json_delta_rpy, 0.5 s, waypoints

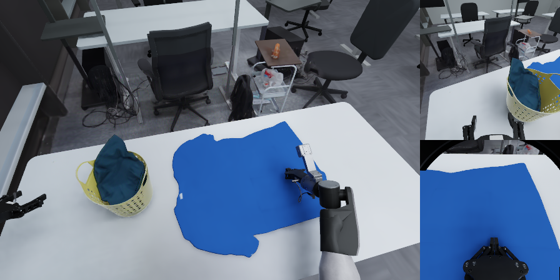R 484 -456 10, 72 -4 -70, -5 -100 0, 0. L 465 429 250, 76 -31 -58, -38 -93 0, 70. Camera 137 -19 794, 60 -14 -79, -23 -97 0

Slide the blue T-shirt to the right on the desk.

{"right": {"position": {"x": -9.9, "y": -104.5, "z": -4.9}, "rotation": {"roll": -0.1, "pitch": 0.9, "yaw": -0.1}}}
